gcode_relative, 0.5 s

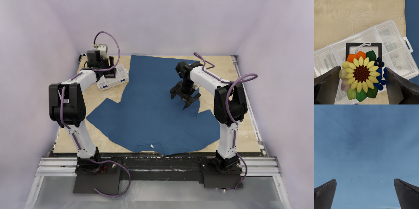R 337 -119 66, -1 0 -100, -74 -68 1, 88. L 541 309 115, 81 0 -58, 1 -100 1, 65. Camera -110 11 855, 48 0 -88, 0 -100 0

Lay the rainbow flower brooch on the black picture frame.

T1 G91 G1 X0.0 Y0.0 Z0.0 A0.0 B0.0 C0.0 S89.0
T2 G91 G1 X13.2 Y0.3 Z-15.0 A0.0 B0.0 C0.0 S24.2
